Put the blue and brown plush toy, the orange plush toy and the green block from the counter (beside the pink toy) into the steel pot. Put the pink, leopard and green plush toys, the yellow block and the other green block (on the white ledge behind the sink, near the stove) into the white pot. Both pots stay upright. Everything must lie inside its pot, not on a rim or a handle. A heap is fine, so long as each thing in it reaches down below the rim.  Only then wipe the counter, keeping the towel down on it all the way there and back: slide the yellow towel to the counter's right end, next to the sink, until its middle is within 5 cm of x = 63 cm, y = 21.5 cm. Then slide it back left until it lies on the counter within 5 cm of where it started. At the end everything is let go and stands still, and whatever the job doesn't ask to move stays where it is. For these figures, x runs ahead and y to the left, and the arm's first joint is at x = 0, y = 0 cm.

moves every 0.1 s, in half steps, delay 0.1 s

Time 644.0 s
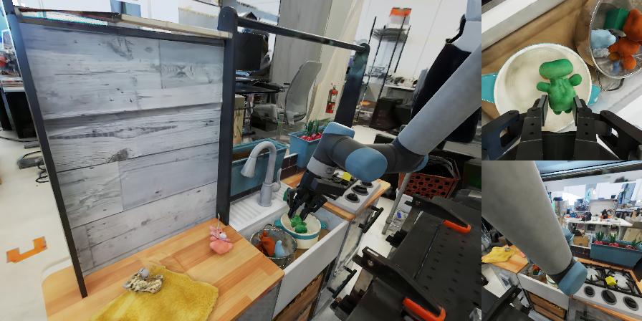C524 R555615401476597495405475483030

R501530502
R501526502
R499522503
R499516503
R499512503
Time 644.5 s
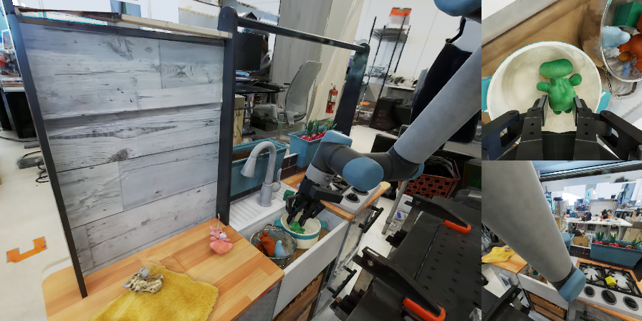C524 R555620401476597495405475483030

R501506502500500500514
R499502503500500500514
R499500503500500500514
R499498503502500499509
R500486500
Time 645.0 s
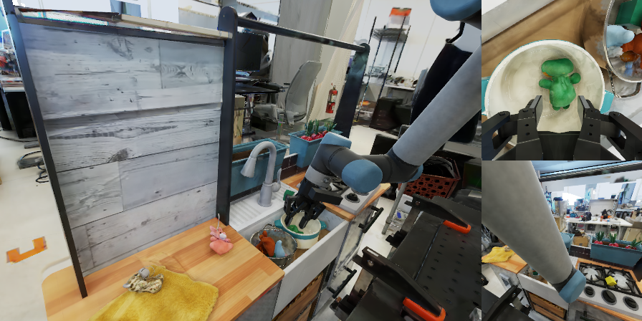C524 R555621402476597495405475483044

R500474500
R498446501
R499428503
R495424513504484498500
R494432525509468496500
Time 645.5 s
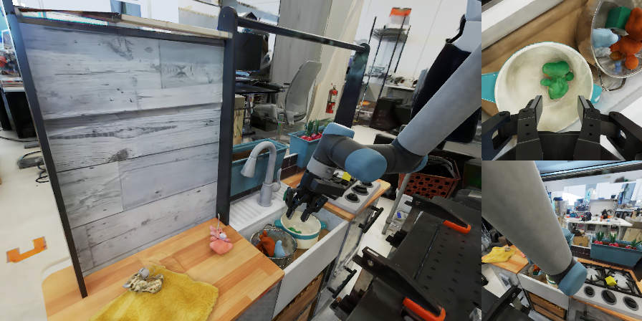C524 R555612402476597495405476482044

R493440539513456496508
R493438544513456496508
R493458530510472497507
R494476514504488498500
R496492502
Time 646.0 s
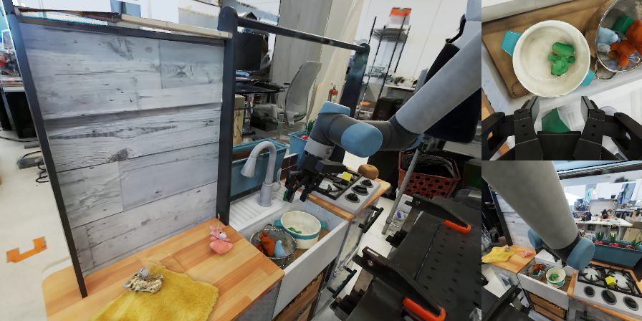C524 R554602408481598497412481456052

R497492504
R499494503
R499494503
R498496501
hold
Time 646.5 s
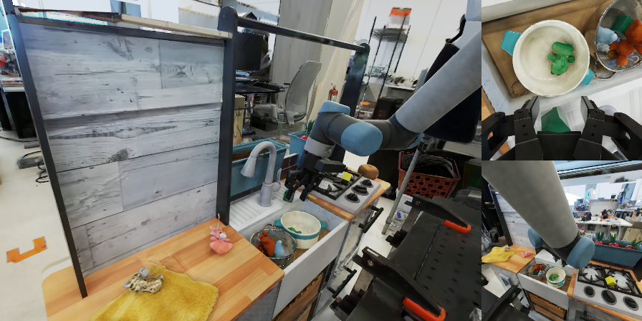C524 R554601409481598497412481456052

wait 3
R499496503502496499500
R499490507506484499500
R498482514512468496500
R497472521515454495500
R495466527517444494500
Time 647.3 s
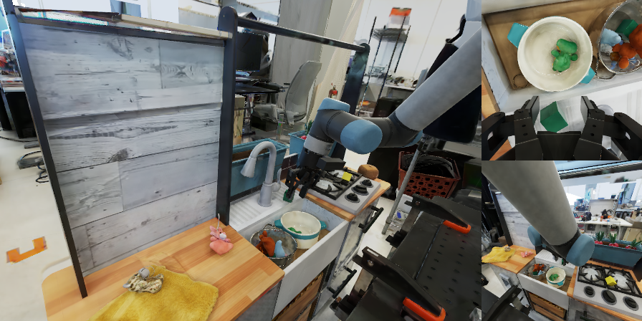C524 R554599410482598499418484445052

R494462529517440494500
R494462529516440492500
R495462527516446492500
R495470522513456494500
R498480514507472496500
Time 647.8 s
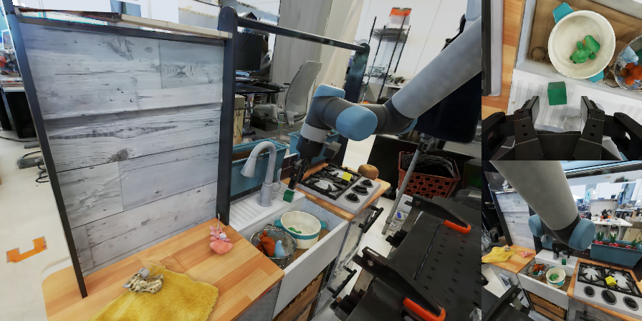C524 R553590416487599505452498412052

R497490508504486498500
R499496503
hold
hold
hold
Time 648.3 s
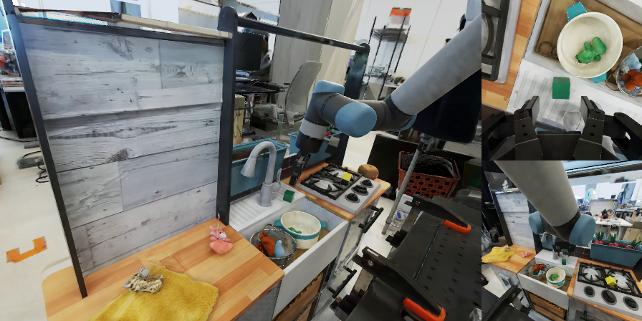C524 R552589417487599506458500409052

R498510501
R498520501500502500500
R497530499500504500500
R497532499500506500500
R497534499
R497534499499506498500
R497536499
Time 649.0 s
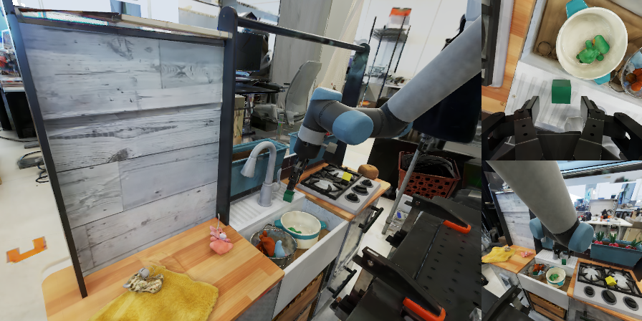C524 R552595417488599506455500411052

R496536500
R496538500
R496538500
R497532499
R497528499
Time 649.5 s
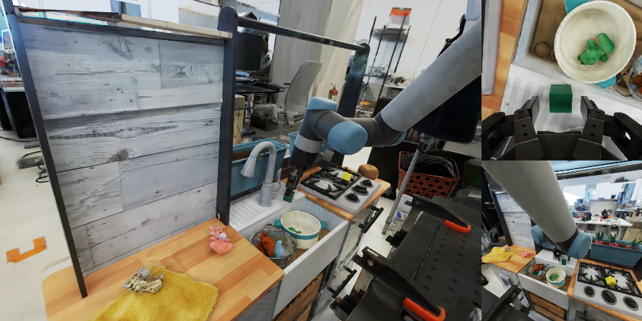C524 R551601418488599506454500411052

R499520498
R499518498
R501512497500502500460
R501510497500502500460
R501508497498500501460
